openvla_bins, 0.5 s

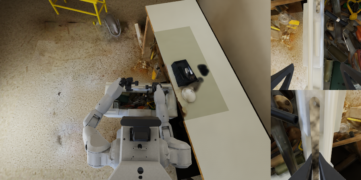R 206 -26 1421, 0 1 100, 3 -100 1, 12. L -32 -47 1338, 42 14 90, -2 99 -15, 89. Camera 1611, 1 -35 -94

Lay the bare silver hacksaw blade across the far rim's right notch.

128 131 139 128 128 128 0 128 128 128 128 128 128 254
